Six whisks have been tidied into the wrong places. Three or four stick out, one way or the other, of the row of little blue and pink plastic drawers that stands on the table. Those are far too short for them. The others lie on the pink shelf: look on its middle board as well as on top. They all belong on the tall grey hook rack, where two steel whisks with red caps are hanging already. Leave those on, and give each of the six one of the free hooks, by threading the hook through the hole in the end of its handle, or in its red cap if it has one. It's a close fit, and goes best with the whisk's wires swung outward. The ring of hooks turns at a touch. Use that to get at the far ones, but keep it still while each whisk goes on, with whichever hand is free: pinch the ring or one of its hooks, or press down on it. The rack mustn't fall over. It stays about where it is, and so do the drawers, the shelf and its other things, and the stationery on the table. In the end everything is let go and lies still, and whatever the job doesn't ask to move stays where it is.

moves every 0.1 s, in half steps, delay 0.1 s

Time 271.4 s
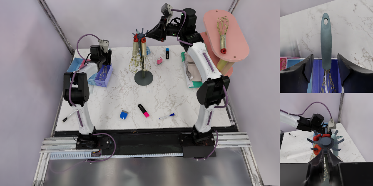C561 R505636415402502522522502598006 L436711445513552584597511479053

L509498524511500494500
L507514521505500496500
L506514516
L506510516
L504502517
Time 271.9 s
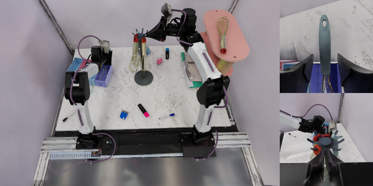C561 R505636415402502522522502598006 L437713447514550585597510478053

L504500520505498496500
L504506520
L505508519
L503506513
L503502510
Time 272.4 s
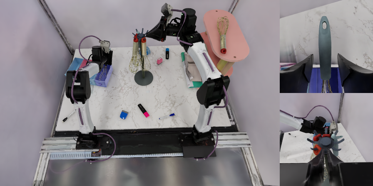C561 R505636415402502522522502598006 L437716450514551585597510478053

L502494509
L503492510
L503492510
L502492509
L502494506
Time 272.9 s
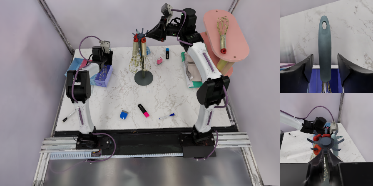C561 R505636415402502522522501598006 L437716450514550585597510478053

L503496503502500499460
L501498502500500500460
L501502502500500500460
L502502499500500500476
L502502499500500500476
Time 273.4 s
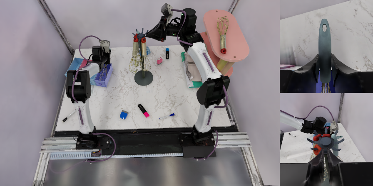C561 R505636415402502522522501598006 L437715451514549586597509479025

L502502499500500500476
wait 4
R502502499 L502478506
R502504499 L502454512
R500506497500504500500 L500426510
R499506496500510500500 L499406506
R499504496499514498500 L496412493
R499504498496520498500 L499406480
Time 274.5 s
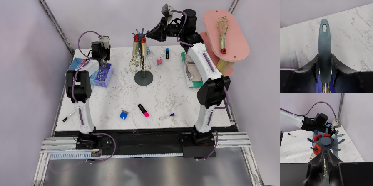C561 R506636415402502522522500598006 L438708454515547587597509479025

R496504501496526498500 L503390472497502500490
R497504503496528498500 L504378468
R498502501496530498500 L516368456503508495490
R497502503496530501500 L527370444504514492490
R497502503496532501500 L538382433502520490490
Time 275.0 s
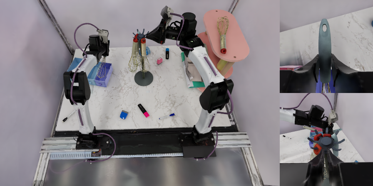C561 R505636413405502532532499595006 L439695452516549586597508477025

R498502504496526501500 L531408443501516492490
R498502504494526499500 L537414441502518490490
R498502504496526501500 L542418437504520489490
R498502501496530501500 L547412428504522489490
R498502501496528501500 L541422433504520489490
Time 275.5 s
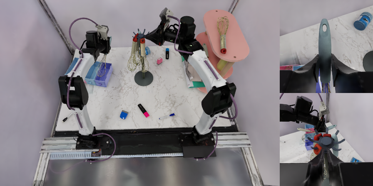C561 R505636413410502543543499590006 L446682445527546585595503468025

R498502501494528502500 L541424430504520489490
R498502501494528502500 L539432428502522490490
R498502501494530502500 L543436423501522489490
R498502501496526501500 L536446431501520492490
R498502501493526501500 L537440428502520490490
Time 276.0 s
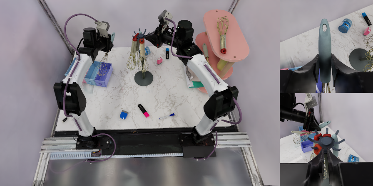C561 R504636412416502554554499584006 L454668437539539583591500458025

R498504501493528501500 L537436425505520491490
R497504500493530501500 L540434420505522491490
R498504501494528502500 L534444428504520492490
R498504501494526502500 L535440427506522492490
R498504501494526502500 L534442425506522492490
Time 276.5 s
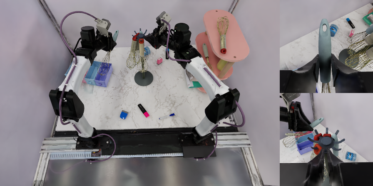C561 R504636411423503563563499577006 L461656428550532581585498448025

R498504501494526502500 L539442418506524492490
R498504501497524503500 L533448426505520493490
R498504501497522503500 L536448424505522493490
R498504501497522503500 L537452420505524493490
R498504501497522503500 L544454415506528492490
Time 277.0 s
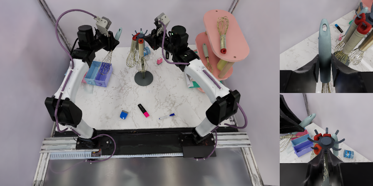C561 R504636411429503570570499571006 L467647419559525577579498439025

R498504501497518503500 L536462424505524493490
R501504502497514503500 L539466428505524493490
R501504502497510503500 L540472436505522493490
R501504502495510504500 L543480442503522495490
R501504502497508503500 L536482447505520493490
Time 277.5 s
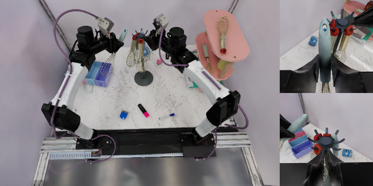C561 R503636411433503574574499567006 L476639408571519568569498428025

R503504503496506501500 L524478457506514495490
R501504502 L516486469506510495490
R501504502 L513492479506506498490
R501504502 L513500484504504499490
R501504502 L511504488
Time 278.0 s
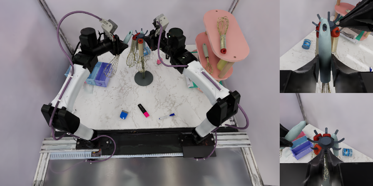C561 R503636411435503576576501565006 L481639404576516563564497423025

L508504491504502499490
L506508495
L505510496
L502506496
L499502496
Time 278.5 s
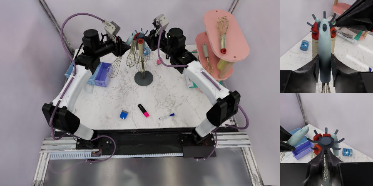C561 R503636411435503576576501565006 L484640404578515561562498421025

L495500497
L493502495
L493504495
L493504495
L493502495
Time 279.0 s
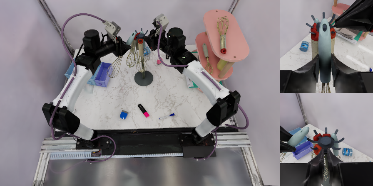C561 R503636411436503576576501564006 L485640404578514561562498421025

L495496494
L495492494
L495490494
L497492497
hold
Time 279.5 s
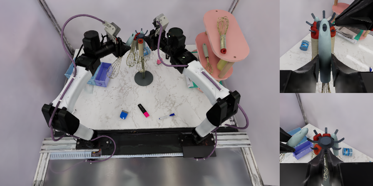C561 R503636411436503576576501564006 L484640403578514561562498422025

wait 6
L500508503497500500490
L500512503
L500516503496500501490
L501520502494502502490
L503524503493502501490
L503528503491502502490
L503532503491502502490
L501536504491500502490
L502540506490500503490
L504536507490500503490
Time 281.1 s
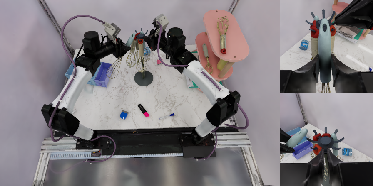C561 R503636411436504576576501564006 L484642403577515561562498422025

L506530511491502502490
L509532514491502502490
L507530512491502502490
L508524509493502501490
L505516506
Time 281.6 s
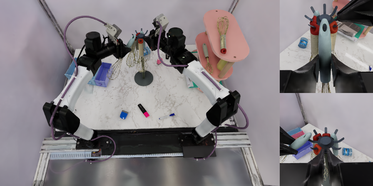C561 R503636411436504576576501564006 L484645404577518561562496422025

L504512505
L504512505
L504512505
L503510503
L503508503
L501504502
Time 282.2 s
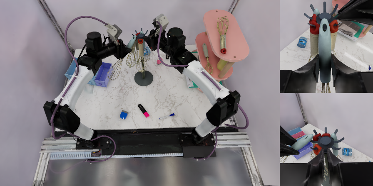C561 R503636411436504576576501564006 L485646404578519560562495422025

hold
hold
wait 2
L503504503508498494490
L508510506515498487490
L513516510522498479490
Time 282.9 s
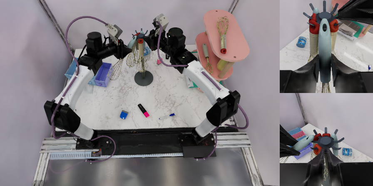C561 R503636411436504576576501564006 L485648405578518560561494421025

L512508508528496474490
L511498507530496470490
L510498510528496471490
L512496508527496470490
L513496510527496470490
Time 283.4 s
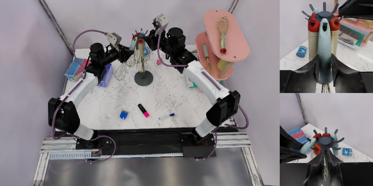C561 R503636411436504576576501565006 L488652407579498561561496421025

L516496513529496469490
L516496513529496469490
L509494508521498475490
L501490502513496484490
L496490498508496491515
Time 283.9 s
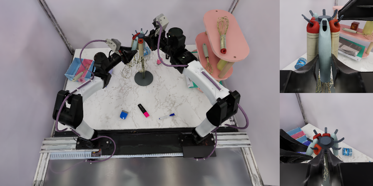C561 R503636411436504576576501565006 L491653409577478560561498421025

L495490497505496493515
L496494498505496496514
L496500498
L497506500
L499506498
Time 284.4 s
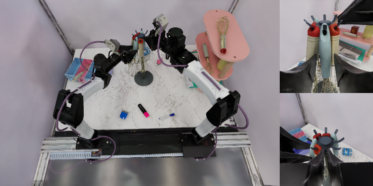C561 R503636411435504576576501565006 L490651409576474560562498421039

L499504498
hold
hold
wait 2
L481496480
L458492462
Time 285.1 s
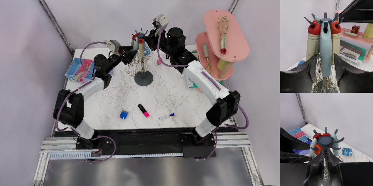C561 R503636411435504576576501565006 L490652409575474561562498422039

R499496498 L455482452497494500485
R499492498 L458462452497488500485
R500492500 L488454466491476502489
R501492502 L509464482484464506500
R500494500501500502514 L527476498476454509500
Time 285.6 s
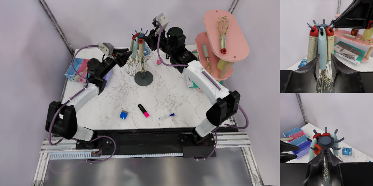C561 R503636411436504576576501565006 L485645400571473565567497426024

R500494500501500502510 L527474511475446513500
R510486490504502502508 L514466517473438514500
R525444477519502510500 L504466515474436516500
R535412464527504514500 L498470510474434519500
R543394454532504517500 L495480507474434522500
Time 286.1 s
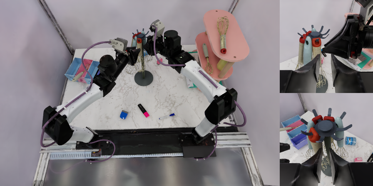C561 R503649411436519574576504565017 L495638397556483581581492442024

R556396477532512507525 L495494509474438524500
R569418505527522498525 L496508511474442524500
R563432523525524495519 L487516513478456523500
R573452535520530486500 L487516531484468518500
R578454542520532481500 L490512550489478515500
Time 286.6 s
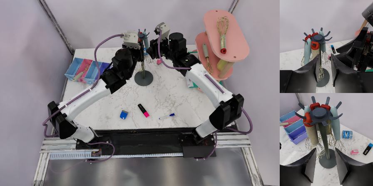C561 R511651407440524576579503561041 L498632396528497596596494472024

R570444541523530484500 L497506549493486511500
R578444544522532482500 L498506538496492508500
R584446545522532479500 L494506521498496507500
R577438543524530482500 L495496512
R584442545522532479500 L495494512
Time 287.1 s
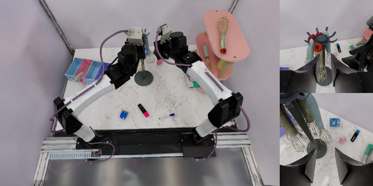C561 R522659411456539581586494550041 L498634401521502598598497479024

R587446545519532476500 L495494512
R577438543522528479500 L495494512
R585444544521530478500 L498496510
R587448542518530475500 L501498507
R577442540521528478500 L503502503
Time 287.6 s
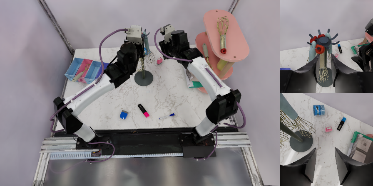C561 R535666415474551582590483539041 L497633402520502598598498480024

R584446542519528476500 L503502500
R590450540518530475500
R582444539519526476500
R587446542518528475500
R588450541515528472500
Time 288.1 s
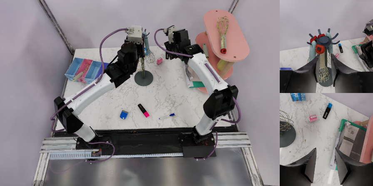C561 R547672418492560579591472530041 L497633402520502598598499480024

R580444540518526475500
R587450540517528473500
R593454537516528469500
R583446538518526472500
R590450540517528470500
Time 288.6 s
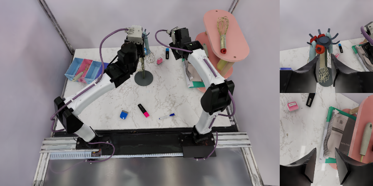C561 R559678420511567573589460523041 L497633402520502598598499480024

R593452540516528469500
R583446538518526472500
R590450537516526469500
R586448535516526469500
R585446536516524469500
